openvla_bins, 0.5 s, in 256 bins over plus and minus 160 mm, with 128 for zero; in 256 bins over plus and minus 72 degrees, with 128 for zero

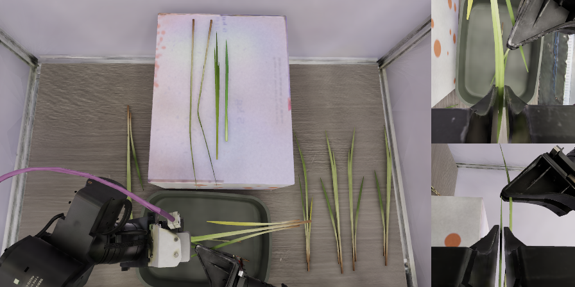R -30 215 549, -94 -35 3, 1 -13 -99, 5. L -93 186 534, 69 22 69, 5 94 -34, 5. Camera 851, 2 -21 -98

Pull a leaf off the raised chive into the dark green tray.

130 157 148 119 131 126 5 129 128 128 128 129 128 9
